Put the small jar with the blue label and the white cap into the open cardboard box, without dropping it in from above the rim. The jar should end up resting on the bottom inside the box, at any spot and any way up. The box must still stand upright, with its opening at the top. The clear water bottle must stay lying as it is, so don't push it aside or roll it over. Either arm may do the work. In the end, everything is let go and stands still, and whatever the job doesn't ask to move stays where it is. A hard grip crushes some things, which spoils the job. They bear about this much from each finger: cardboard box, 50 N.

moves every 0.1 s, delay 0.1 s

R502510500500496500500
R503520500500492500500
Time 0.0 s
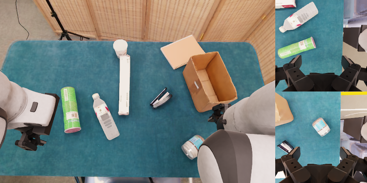C568 R552638268499600500494500400085e545551151 L429639275498600496492496400085e420551160

R506539500500485500500
R509556499500480500500
R512569498500476499500
R512574498500473499500
R511575498500472499500
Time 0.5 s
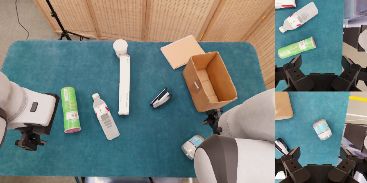C568 R554652268499600501512501401085e547550156 L429639275498600496492496400085e420551160

R510574498500472499500
R510573498499472499500
R510572499499472499500
R509563499499476499500
R508554500499479499500
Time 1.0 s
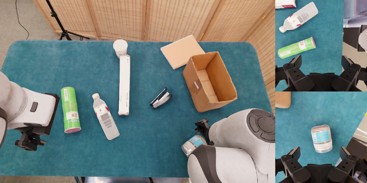C568 R558676267499600501543502410085e550545171 L429639275498600496492496400085e420551160

R506536500499486499500
R503521501499491499500
R501511501500495499500
R501504502500496500500
R501502503501497500500
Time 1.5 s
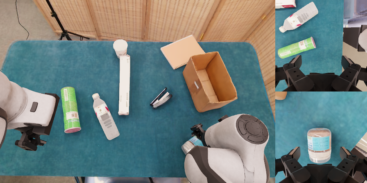C568 R560687267499600500554500416085e551543185 L429639275498600496492496400085e420551160

R501502502
R501502501
R500503500
R500503500
R500502500
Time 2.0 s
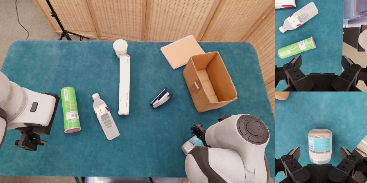C568 R560687267499600501556501417085e552543185 L429639275498600496492496400085e420551160

hold
hold
hold
hold
R500510500
R500520500
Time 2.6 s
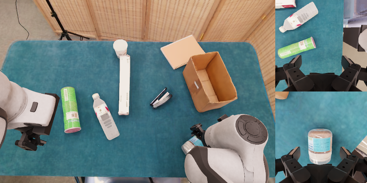C568 R560688267499600501556501417085e552544187 L429639275498600496492496400085e420551160

R499533499
R499544498
R498544497
R499540497
R500531498
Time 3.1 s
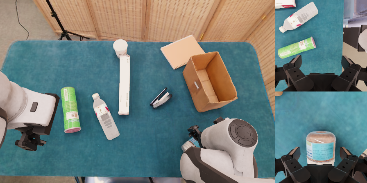C568 R560698268500600502557502418085e551545200 L429639275498600496492496400085e420551160

R500523500
R500514502499500500460
R499508503499500500460
R497503503500500500460
R496501502500501500460
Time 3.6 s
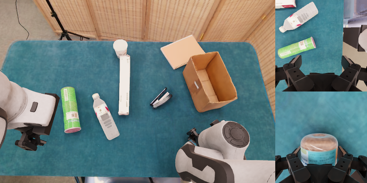C568 R561705267500600500558500418070e550547211 L429639275498600496492496400085e420551160

R496501501500501501460
R496501501500501501460
R497501501500501501460
R497501501
hold
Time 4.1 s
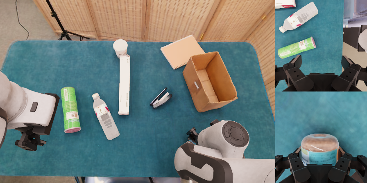C568 R560705267500600501557501418067e549547211 L429639275498600496492496400085e420551160

hold
hold
hold
R501501499
R501501499
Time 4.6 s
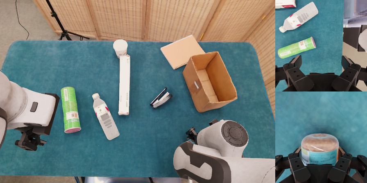C568 R560705268499600501557501418067e549547212 L429639275498600496492496400085e420551160

R501501499
R501501499
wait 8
R501489499
R502477500
R503453505500502500490
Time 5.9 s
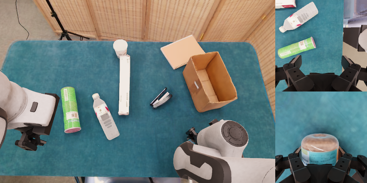C568 R560705268500600500558500418067e549547210 L429639275498600496492496400085e420551160

R504430511501505500490
R506410523502508500490
R508400530503510500490
R511402539504512500490
R514409544503513499490
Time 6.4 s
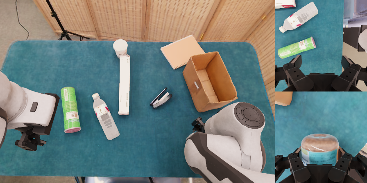C568 R562686275499600498553499415067e552544194 L429639275498600496492496400085e420551160

R517422551502513499490
R519433557500514499490
R520446565499514499490
R522456572499515499490
R524470579498515499490
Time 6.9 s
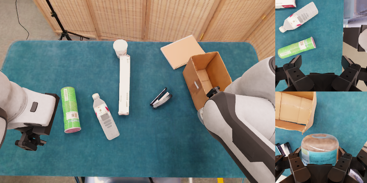C568 R568661295499600502541502409067e552544190 L429639275498600496492496400085e420551160

R526480583498515499490
R527494585497514500490
R528503586497513500490
R525508574498510499490
R522509563498509499490
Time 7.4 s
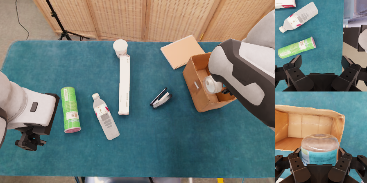C568 R576659323499600502529502404067e551549215 L429639275498600496492496400085e420551160

R515501540498506499490
R509491523499505500490
R505482510500504500490
R502476504500504500490
R501474500501503500490
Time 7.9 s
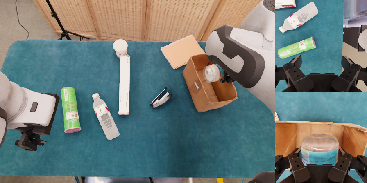C568 R581667336500600500525500403067e552557231 L429639275498600496492496400085e420551160

R501475499501503500490
R501478498501503500490
R501484496
R501491495
R500498496
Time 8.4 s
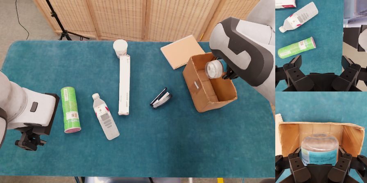C568 R581660337499600501522501403067e552555229 L429639275498600496492496400085e420551160

R500503497
R499506497
R499505498
R499503500
hold
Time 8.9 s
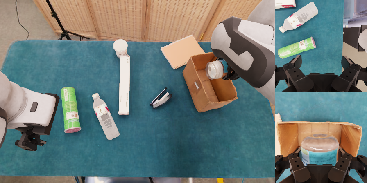C568 R581660336499600500522500402067e552555228 L429639275498600496492496400085e420551160

R501500502
R502500502
R503500502
R502500502
R501500502
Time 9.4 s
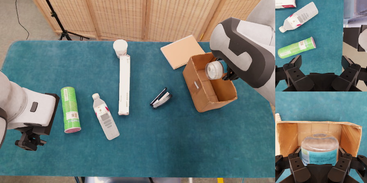C568 R581660336499600500522500402067e552555228 L429639275498600496492496400085e420551160

hold
hold
hold
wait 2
R500514501
R501527501
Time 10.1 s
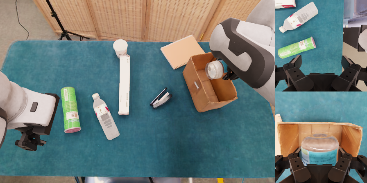C568 R581661336500600501522501403067e552555229 L429639275498600496492496400085e420551160

R501547501
R500564502
R499574502
R498578503
R497573505
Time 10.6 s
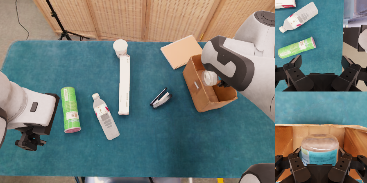C568 R582678335502600500522500402067e552559234 L429639275498600496492496400085e420551160

R498567506
R499553506500500503490
R500542506501500503490
R500529507501500504490
R500521508501499504490
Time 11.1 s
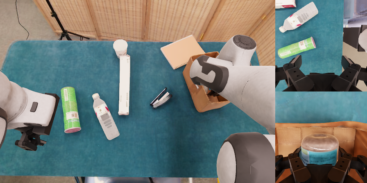C568 R581699334503600499521499402067e552567244 L429639275498600496492496400085e420551160

R500512508501499504490
R500507509501499504490
R500504509501499504490
R500504508501499504490
R500504508501499504490
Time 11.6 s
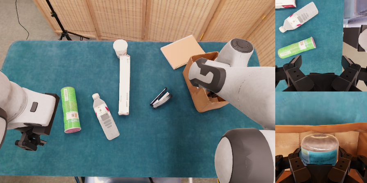C568 R581702335503600499521499402067e552569246 L429639275498600496492496400085e420551160

R499505507501499504490
R500504506
R501504504
R500502502
hold
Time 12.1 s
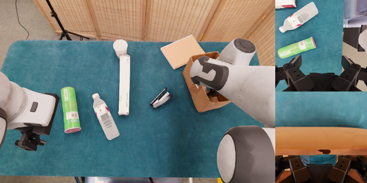C568 R581703336500600501522501402067e553570247 L429639275498600496492496400085e420551160

hold
hold
hold
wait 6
R499500499499500500518
R499500499499500500518
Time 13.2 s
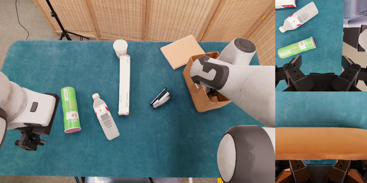C568 R581703337500600501522501402067e554570247 L429639275498600496492496400085e420551160

R499500499499500500518
R500499499500500499511
R501492500
R502486500
R502469500
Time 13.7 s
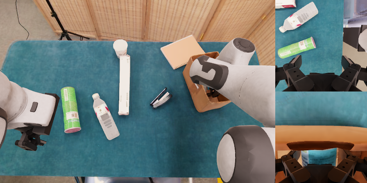C568 R580703337499600500522501403085e553570246 L429639275498600496492496400085e420551160

R503453498
R503434497
R504420495
R504414493
R504414492
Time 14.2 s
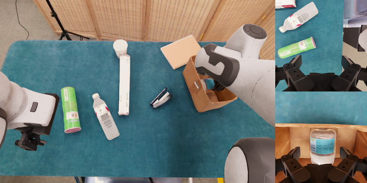C568 R580687339498600501523501403085e553564240 L429639275498600496492496400085e420551160

R504428491499502498500
R505443491499502498500
R505467492499502497500
R506485493499502497500
R506497493498502497500
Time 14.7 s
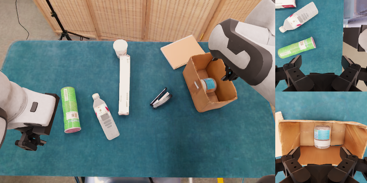C568 R580663338497600502523502403085e553556230 L429639275498600496492496400085e420551160

R506501494498502497500
R506501495499502497500
R507501496499502496500
R505501496499501497500
R503501497
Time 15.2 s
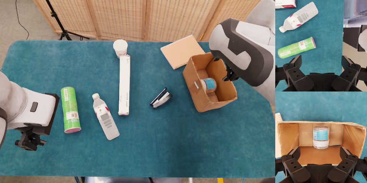C568 R581662337499600500522501403085e552556229 L429639275498600496492496400085e420551160

R501501498
hold
hold
hold
hold
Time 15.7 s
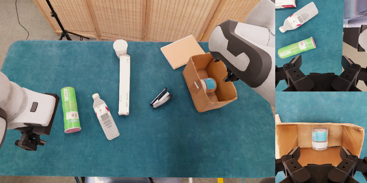C568 R581663337500600500522500402085e552556229 L429639275498600496492496400085e420551160

hold
hold
hold
hold
hold
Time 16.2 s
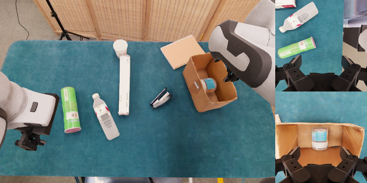C568 R581663337500600500522500402085e552556229 L429639275498600496492496400085e420551160

hold
hold
hold
hold
hold
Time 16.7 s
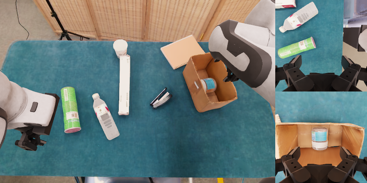C568 R581663337500600500522500402085e552556229 L429639275498600496492496400085e420551160

done
